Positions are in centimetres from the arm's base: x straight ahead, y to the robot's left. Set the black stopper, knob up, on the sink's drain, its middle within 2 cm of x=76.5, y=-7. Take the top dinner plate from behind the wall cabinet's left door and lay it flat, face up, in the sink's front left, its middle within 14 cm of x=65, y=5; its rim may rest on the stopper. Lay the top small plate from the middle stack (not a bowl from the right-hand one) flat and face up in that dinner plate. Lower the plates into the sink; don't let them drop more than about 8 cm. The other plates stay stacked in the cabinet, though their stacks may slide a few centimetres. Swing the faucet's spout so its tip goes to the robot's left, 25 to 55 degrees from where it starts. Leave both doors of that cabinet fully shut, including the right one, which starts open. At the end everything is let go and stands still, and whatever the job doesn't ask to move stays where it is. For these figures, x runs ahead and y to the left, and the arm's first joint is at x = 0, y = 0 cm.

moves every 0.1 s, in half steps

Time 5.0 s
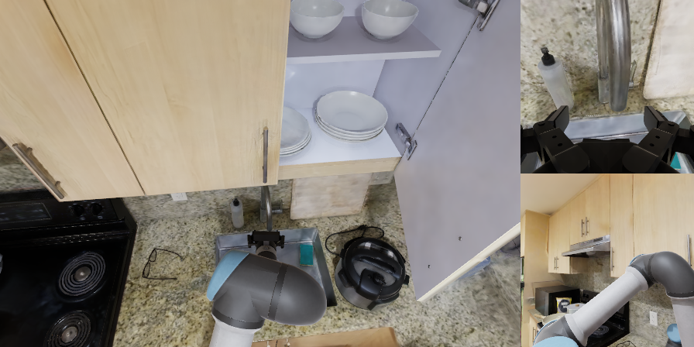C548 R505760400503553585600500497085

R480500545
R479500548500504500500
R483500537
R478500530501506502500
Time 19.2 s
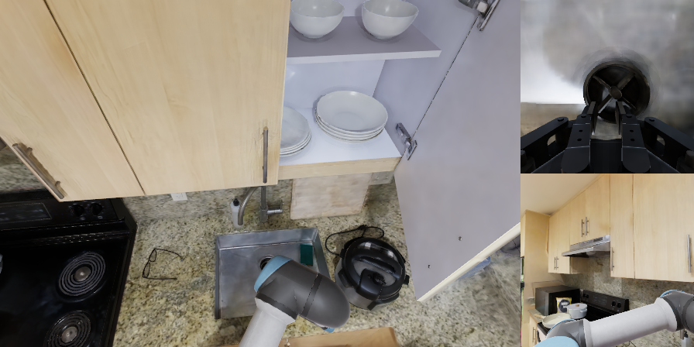C548 R540849361500600500599500512022

R487490506500498500483
R479486509500498500489
R473482511500496500489
R470480514500496500508
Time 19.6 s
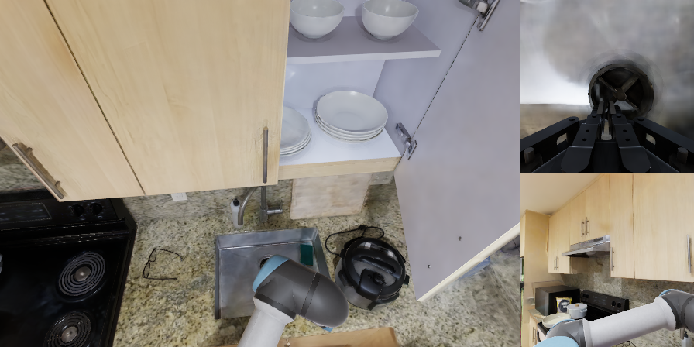C548 R538848362500600500599500513008

R469478515500496500511
R469476515500496500512
R470476517500496500511
R476486512500496500506
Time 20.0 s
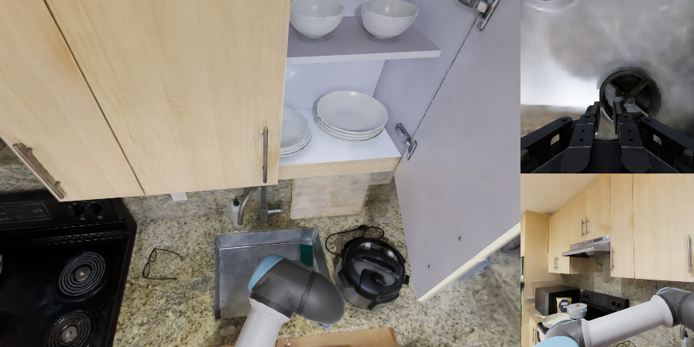C548 R535846364500600500599500515016

R483496508500498500506
R489504506
R494510505
R497516503
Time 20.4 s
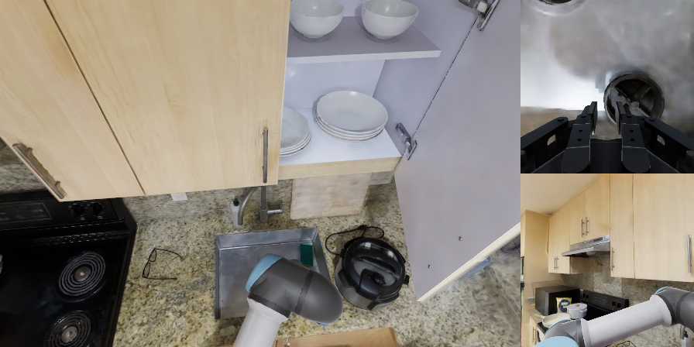C548 R533846365500600500599500515022

R497518500
R497520500
R497520500
R497522500
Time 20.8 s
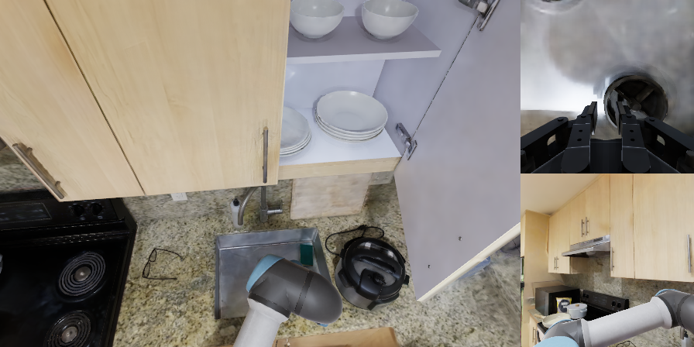C548 R533849365500600500599500515022

R497522500
R497522500
R497520500
R497520500
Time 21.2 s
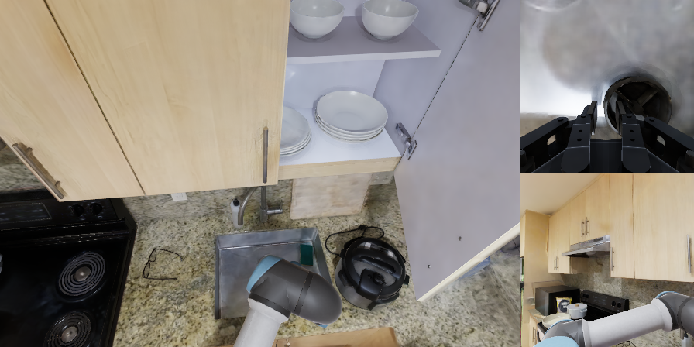C548 R533851365500600500599500515022

R498520501
R498516501
R498512501
R497506500500500500478
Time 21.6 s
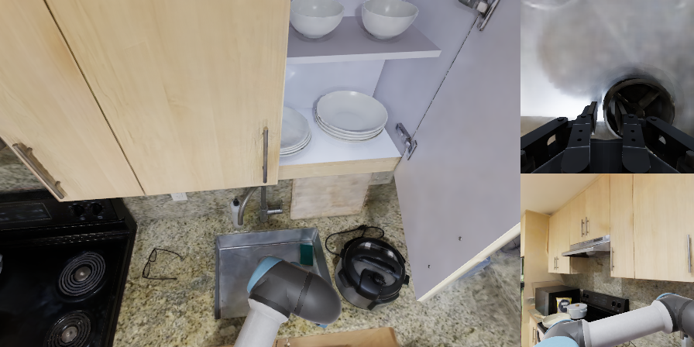C548 R533853365500600500599500515022

R497504500500500500478
R496504498501500502478
R496504498
R500500500500500500500
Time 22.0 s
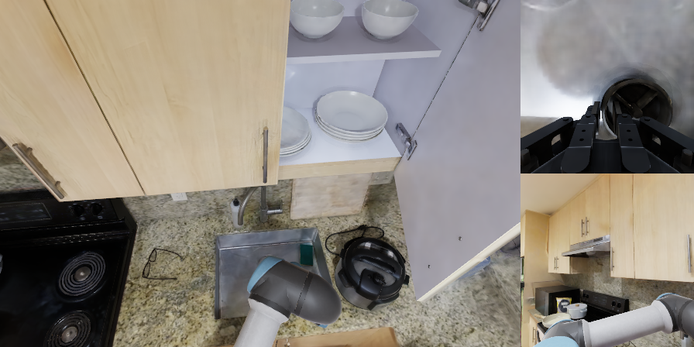C548 R534853365501600500599499515015

hold
R500498500
R500496497500500500514
R499494496
R497494497
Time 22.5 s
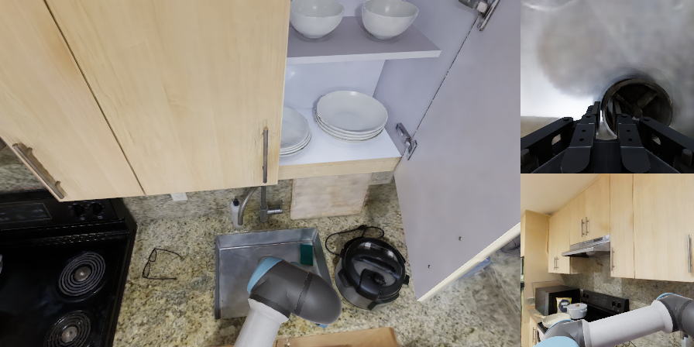C548 R533853365501600500599499515017

R497494497
R499494498500500500495
R500494500500500500487
R500494500500500500487
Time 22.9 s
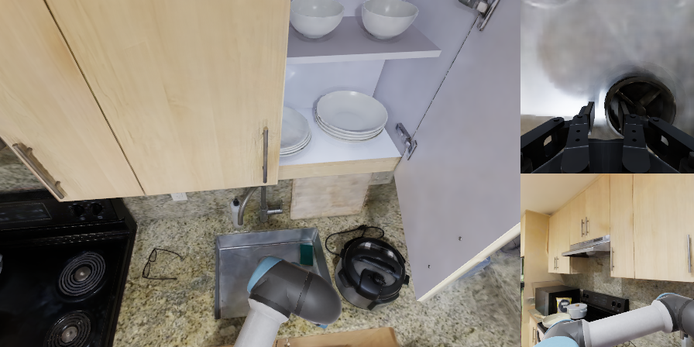C548 R533852364501600500599500515022

R501494502500500500487
R501496502
hold
hold
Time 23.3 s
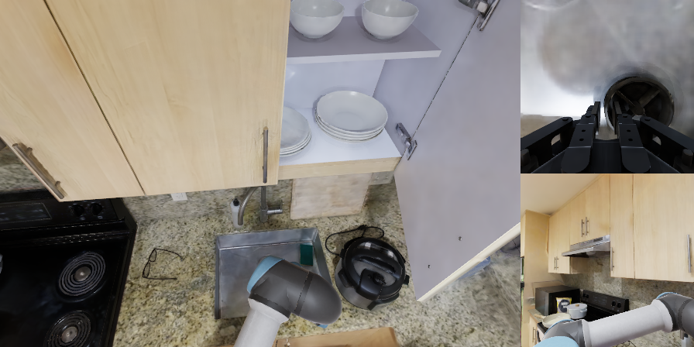C548 R533852365501600500599499515015

hold
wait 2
R500498500500500500485
R500494500500500500485
R500494500500500500485
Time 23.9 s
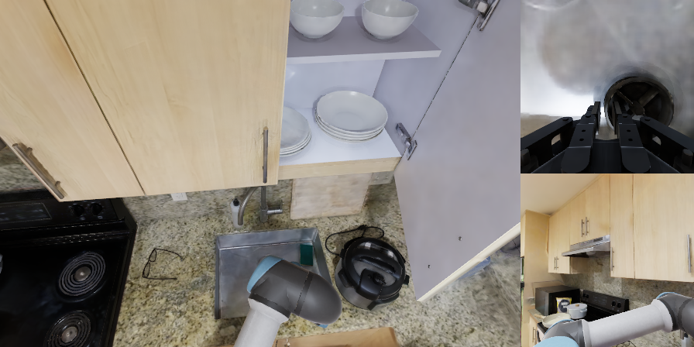C548 R533851365500600500599500516011

R500496500
R500476500500500500493
R500454500500500500493
R500434500500500500493
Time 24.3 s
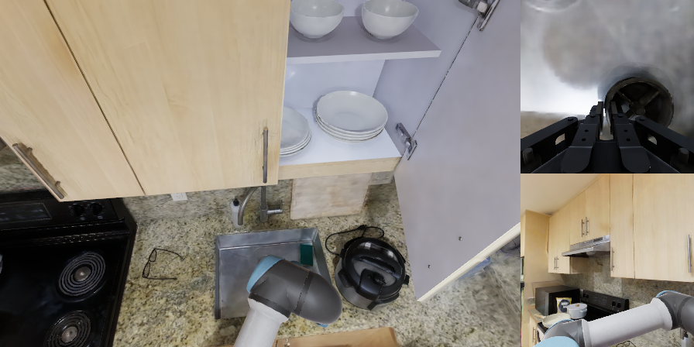C548 R533850365500600500599500516008

R499420498
R499434498
R499454498
R500474500
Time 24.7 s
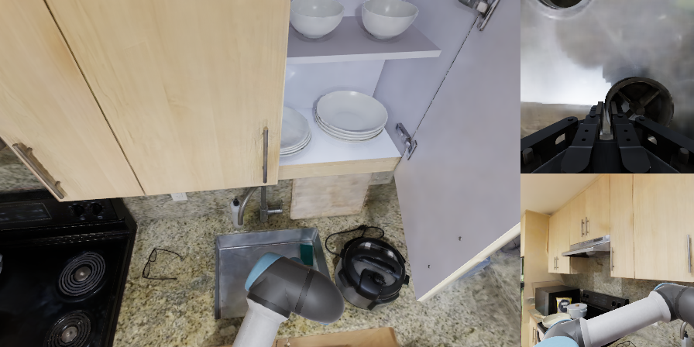C548 R533841365500600500599500516008

R500486500
R500494500
hold
hold
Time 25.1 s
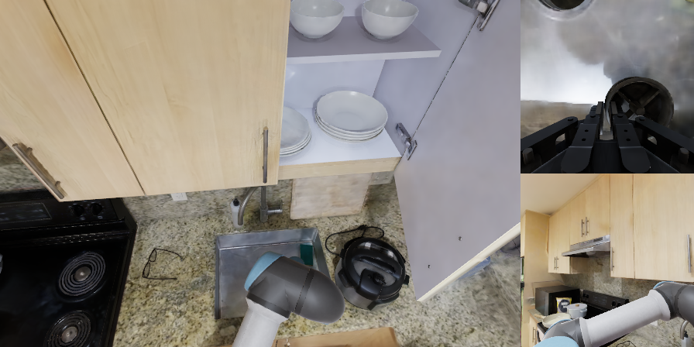C548 R533840365500600500599500516008

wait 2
R494506512
R480516545
R453528592
R421538638
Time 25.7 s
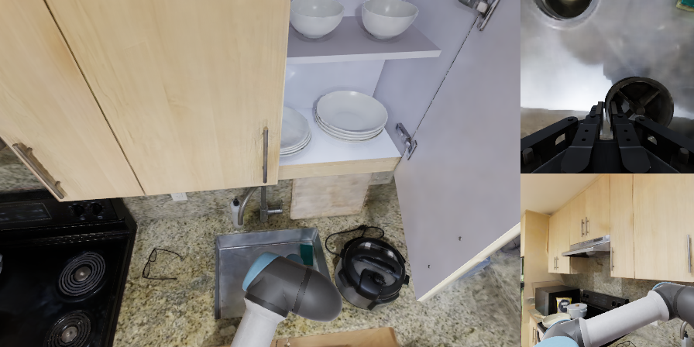C548 R531841370501600500599499515008

R386546674
R359546691
R342540687
R343532663
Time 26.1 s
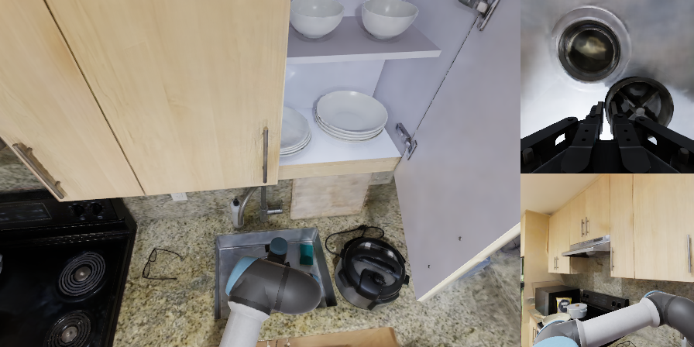C548 R517845392501600500599499515008

R368524622
R406516578
R441512542
R468510521
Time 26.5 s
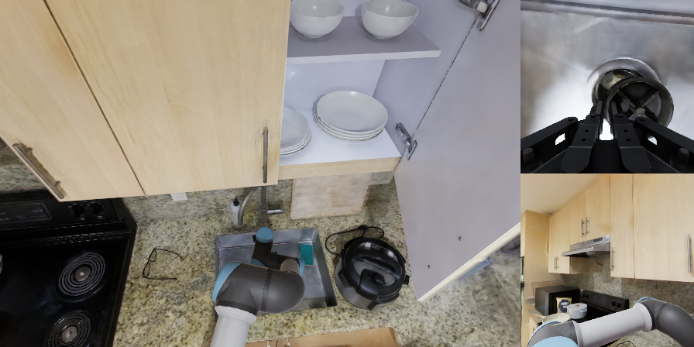C548 R505847403501600500599499515007

R483508508
R491508502
R494508499
R496506498
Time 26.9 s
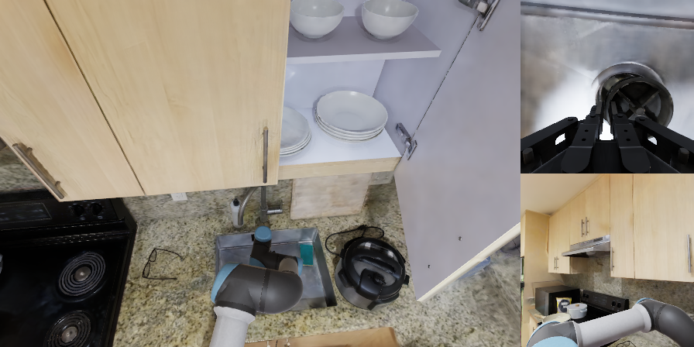C548 R503847404501600500599500516007

R497504497
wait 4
R500504500
R500506500
R501508502
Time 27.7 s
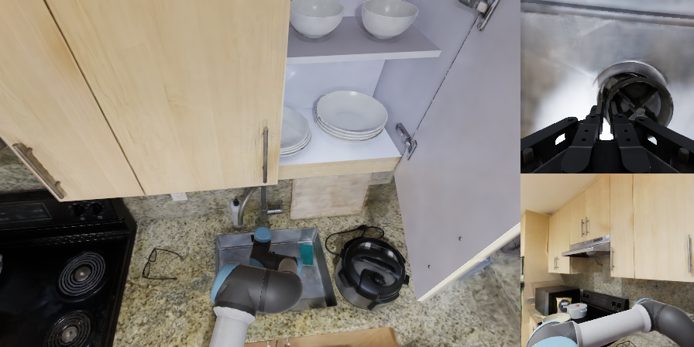C548 R503848404500600499599500516007

R501510502
R501512502
R501512502
R501512504
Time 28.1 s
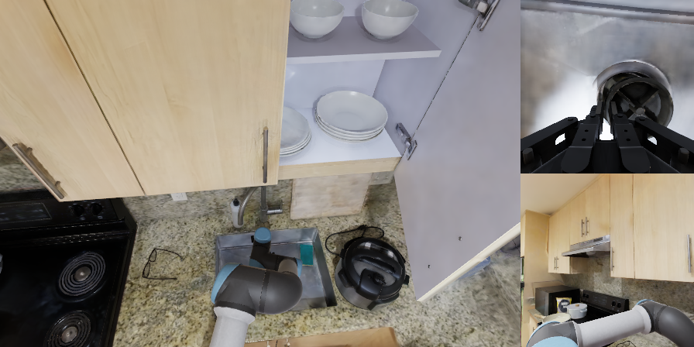C548 R503850404500600499599500516007

R501512504
R501508504
R501506504
R501502504502500499516
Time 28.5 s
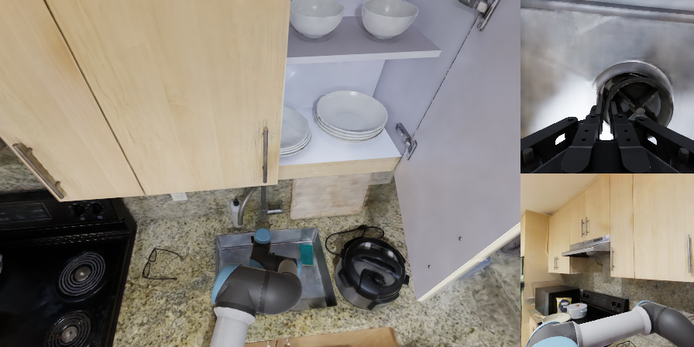C548 R503851404500600499599500516007

R501500504502500499516
R503500503502500499516
R501500502500500500516
R501500502500500500507
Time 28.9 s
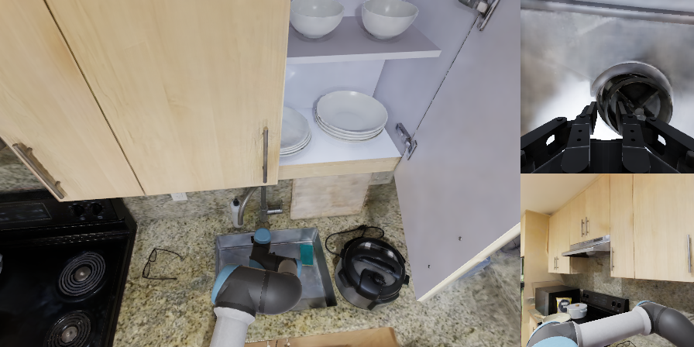C548 R503851404501600500599499516023

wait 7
R500490500
R500482500
R500472500
R501464502
R502444490
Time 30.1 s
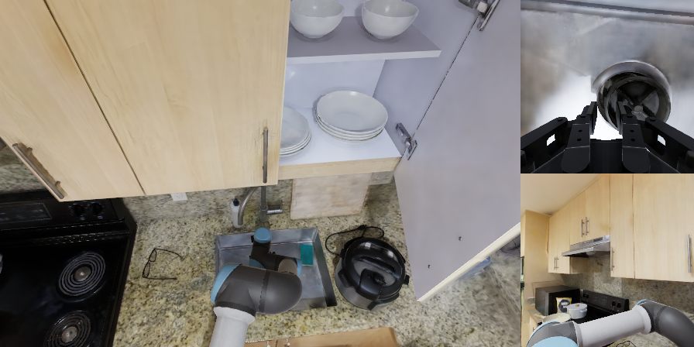C548 R503849404501600499599500516023

R502426477
R504410466
R506400459
R505420468
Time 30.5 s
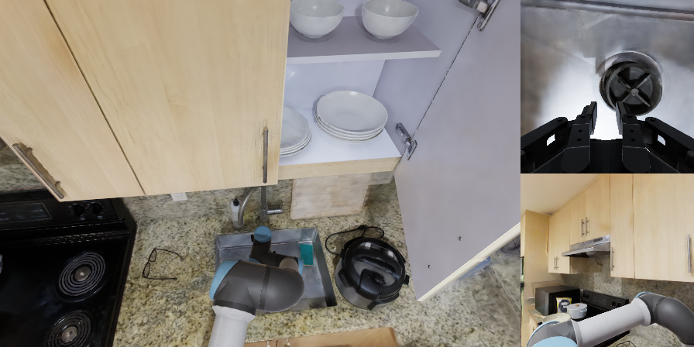C548 R503842401501600499599500516023

R505442478
R504464489
R502478496
R503488500
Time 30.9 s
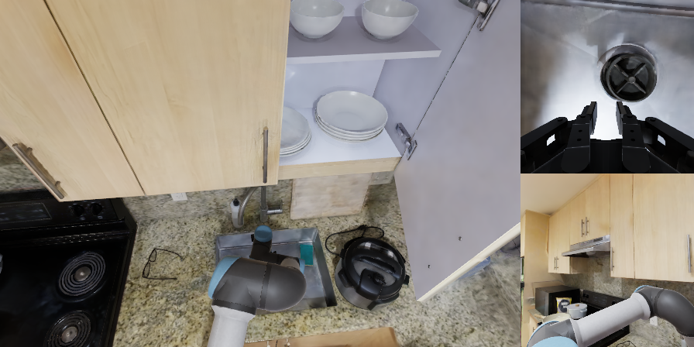C548 R503835397501600499599500516023

R503494503
R501500504
R501504504
R500506503
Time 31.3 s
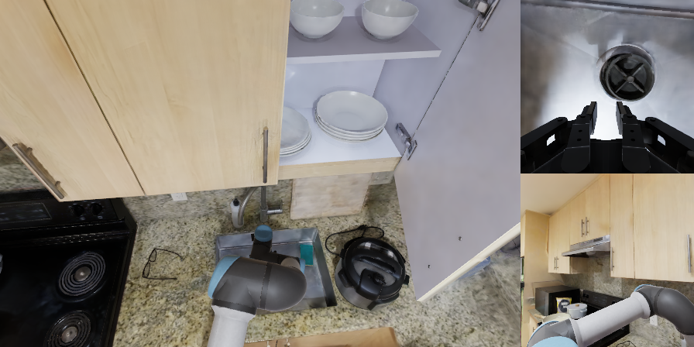C548 R503834398501600500599499516023

R500506503
R498508501
R499508498
R497506497
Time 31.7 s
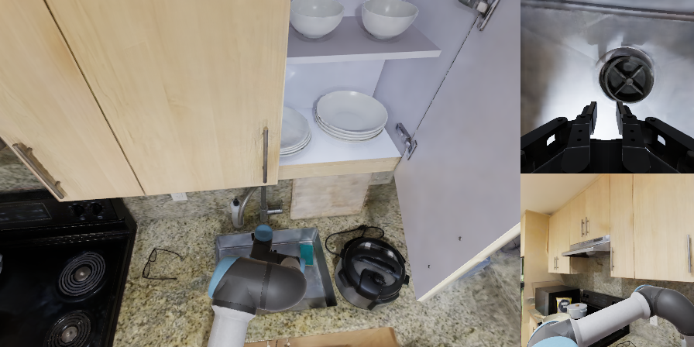C548 R504834398501600500599499516023

R497504497
R497502497
hold
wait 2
R508462475506500501500
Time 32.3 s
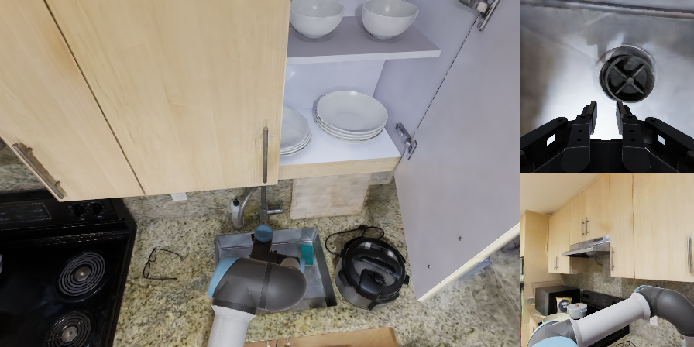C548 R504834398501600500599499515023

R519424451510498502500
R530388432515498503500
R537364421518498503500
R538350420518496503500
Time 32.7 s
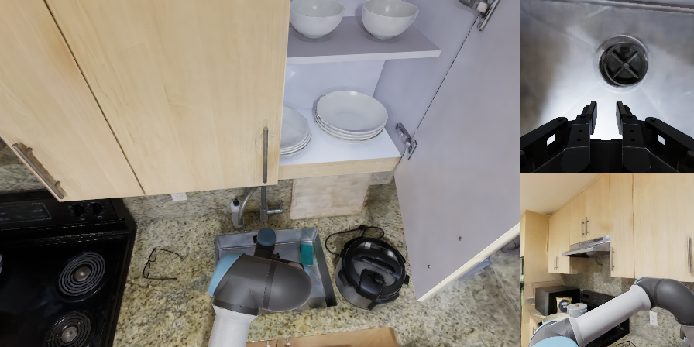C548 R505826392500600503599500516023

R537344421519496505500
R533338427519494505500
R527372447515494503500
R525368451517494505500
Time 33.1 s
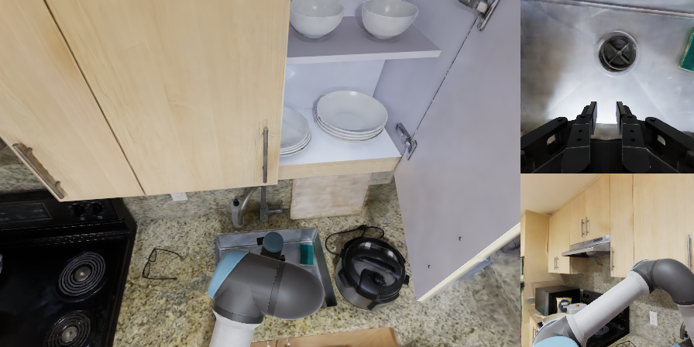C548 R509807382497599511598501518023

R522358457518490503500
R520340458519488505500
R517320461522484505500
R515356470517488505500
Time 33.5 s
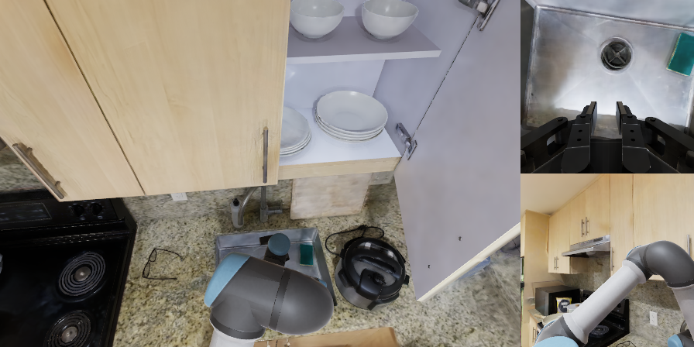C548 R511789377494598518597501523023

R511350473518486506500
R510346474518486506500
R510332474521484506500
R509320472521482506500
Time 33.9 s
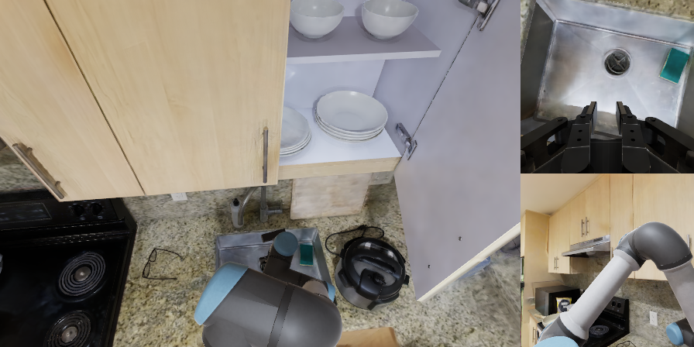C548 R512771373490596524596502529023

R508358478517486505500
R508354478517486505500
R508350478517486505500
R508336475518484506500
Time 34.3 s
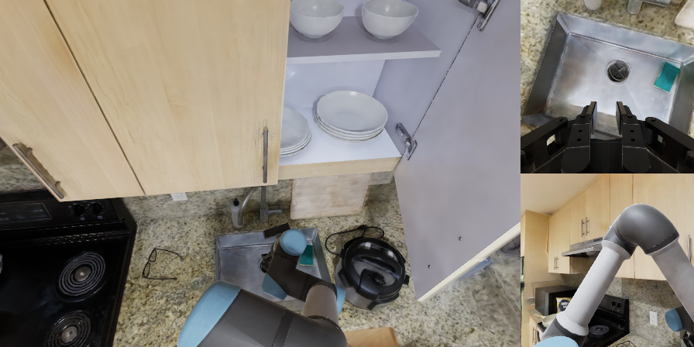C548 R513753371486594530594502535023

R507320474519482508500
R506356479515486506500
R505350478518484506500
R505344481518484506500
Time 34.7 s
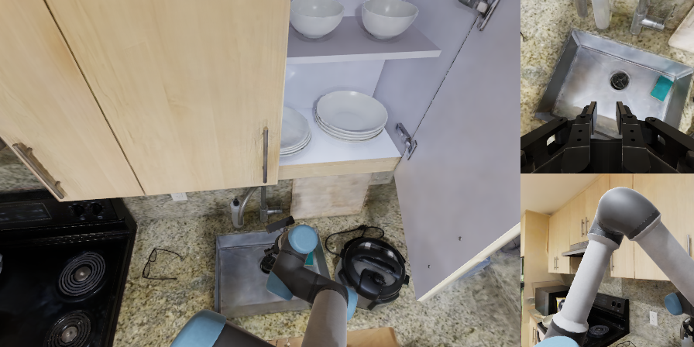C548 R514734368481592536591502542023

R505328481519482508500
R503316485519482508500
R502354490515486506500
R502350493515486506500
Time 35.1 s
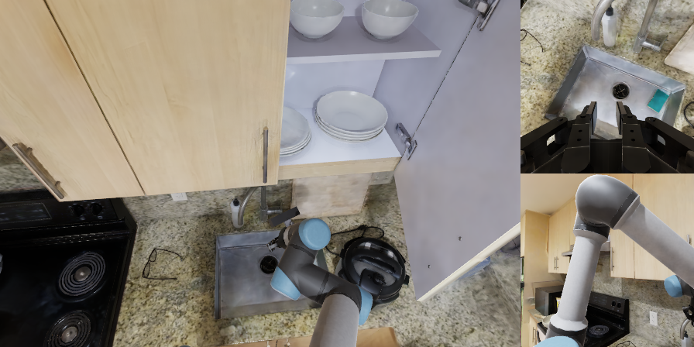C548 R514715366476588540588502548023

R502346499515486506500
R501334502516484507500
R499322508518482506500
R499360508515486506500
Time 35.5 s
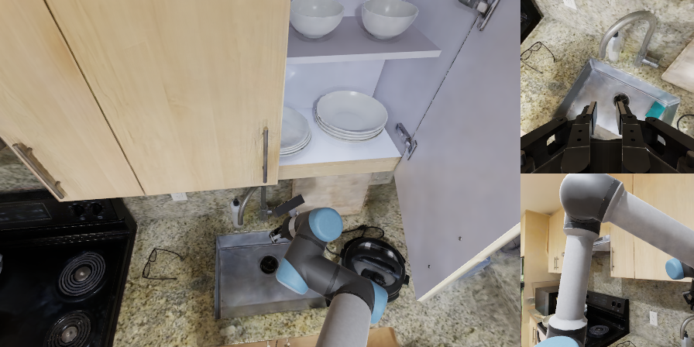C548 R513697367470585544584502554023

R499356511515486506500
R495354517513486507500
R495342522513486507500
R493328529513486507500
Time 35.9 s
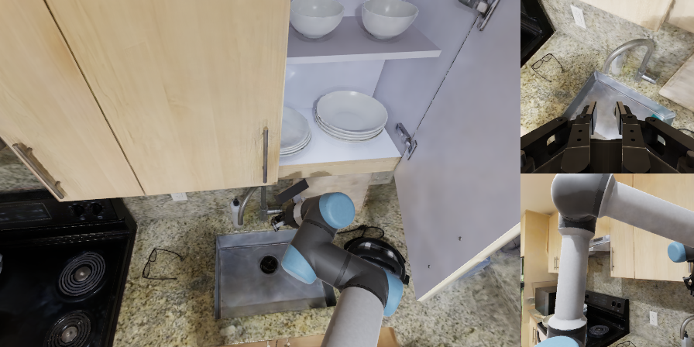C548 R512680369465581546581502559023

R489320534513484507500
R493358526512488506500
R490354529512488506500
R490350532511486507500
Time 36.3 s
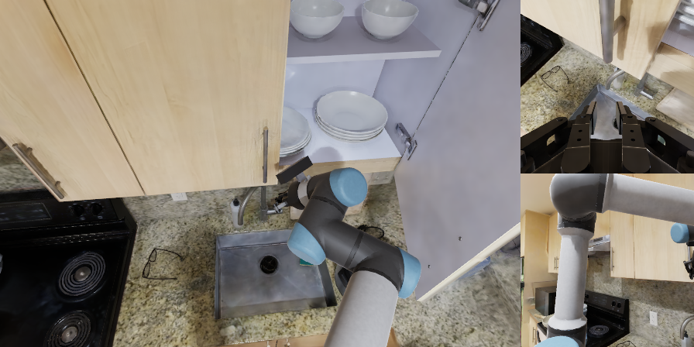C548 R511662372460578548577501564023

R489336537512486508500
R489324540513484510500
R490362532511486507500
R492404522508490504500
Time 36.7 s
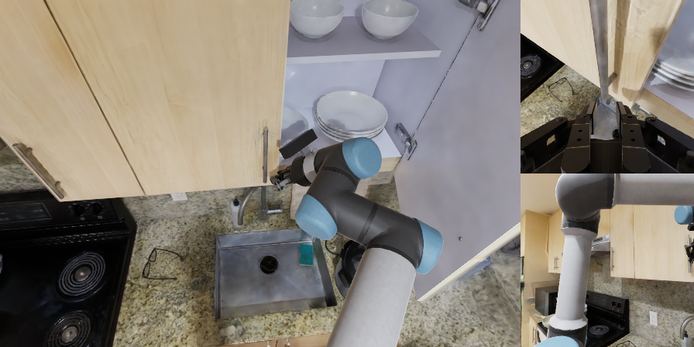C548 R510643377454574549573501568023

R496444511504494502500
R497470505
R500484503
R498492501
